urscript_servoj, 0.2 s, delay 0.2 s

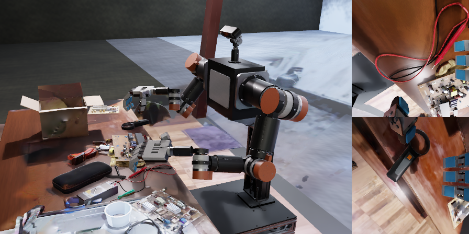R joints 128 -86 30 99 -54 -108 -116, 518 -432 108, 0 0 -100, -32 95 0, 82, tips -101 -51 144, -127 -151 145, -99 -168 142, -70 -181 139. L joints -109 -77 -85 83 -77 -45 -146, 580 192 65, -38 -34 -86, 92 -20 -33, 125, tips -103 41 146, -145 186 137, -117 205 135, -85 218 135. Torso joints 493. Base. Head 0 40. Camera 1057 1641 838, -34 -87 -34, -93 36 0
servoj([2.2323, -1.5003, 0.5205, 1.7316, -0.9424, -1.8924, -2.0228]) # right
rq_move(108) # right
set_thumb([-0.101, -0.051, 0.144]) # right
set_index([-0.127, -0.151, 0.145]) # right
set_middle([-0.099, -0.168, 0.142]) # right
set_ring([-0.070, -0.181, 0.139]) # right
servoj([-1.9099, -1.3382, -1.4793, 1.4534, -1.3452, -0.7785, -2.5552]) # left
rq_move(36) # left
set_thumb([-0.103, 0.041, 0.146]) # left
set_index([-0.145, 0.186, 0.137]) # left
set_middle([-0.117, 0.205, 0.135]) # left
set_ring([-0.085, 0.218, 0.135]) # left
set_torso([0.493])
set_base([0.000, 0.000, 0.0000])
set_head([0.0002, 0.6977])

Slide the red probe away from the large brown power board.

rq_move(104) # right
set_thumb([-0.101, -0.052, 0.143]) # right
set_index([-0.126, -0.150, 0.145]) # right
set_middle([-0.099, -0.167, 0.142]) # right
servoj([-1.8604, -1.3173, -1.5298, 1.5204, -1.3508, -0.8212, -2.5670]) # left
set_base([0.000, 0.000, 0.0004])
